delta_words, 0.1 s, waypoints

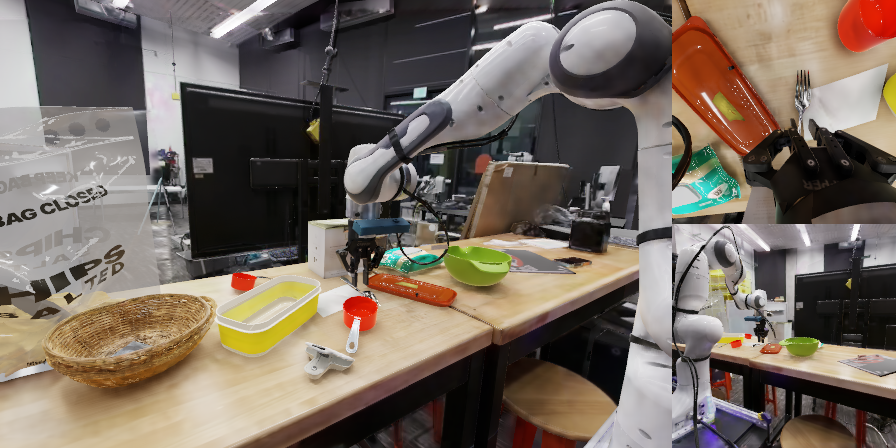R 73 290 780, 1 100 0, -93 1 -38, 29. Camera 323, 1 18 98, 100 -3 0

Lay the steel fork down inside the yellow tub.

R down 8 near 4 cw 1 open 1
